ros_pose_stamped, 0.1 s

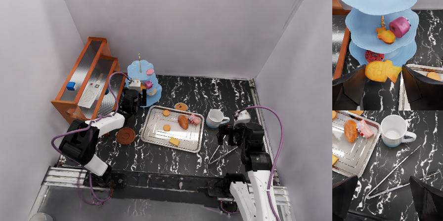R 215 -271 207, 82 18 -53, 22 -98 0, 91. L 429 194 164, 95 1 -32, 1 -100 0, 65. Camera -198 8 973, 56 2 -83, 7 -100 2
right_pose: {position: {x: 0.2154, y: -0.2708, z: 0.2073}, orientation: {x: -0.870, y: -0.098, z: -0.480, w: 0.052}}
right_gripper: {position: 0.0907}
left_pose: {position: {x: 0.4287, y: 0.1941, z: 0.1638}, orientation: {x: -0.812, y: -0.005, z: -0.583, w: 0.005}}
left_gripper: {position: 0.0652}

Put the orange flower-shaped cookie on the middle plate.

right_pose: {position: {x: 0.2153, y: -0.2706, z: 0.2072}, orientation: {x: -0.870, y: -0.098, z: -0.479, w: 0.052}}
right_gripper: {position: 0.0912}
left_pose: {position: {x: 0.4366, y: 0.1935, z: 0.1631}, orientation: {x: -0.812, y: -0.005, z: -0.583, w: 0.005}}
left_gripper: {position: 0.0605}
